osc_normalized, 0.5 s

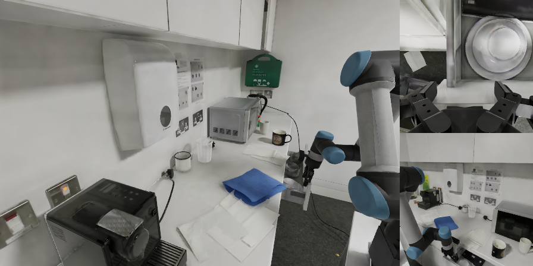R 295 -392 -77, 17 1 -99, 0 -100 -1, 85. Camera 412 699 576, 41 -84 -35, -90 -44 -2

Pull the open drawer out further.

[-0.158, -0.003, 0.003, 0.000, 0.000, 0.000, -1.00]
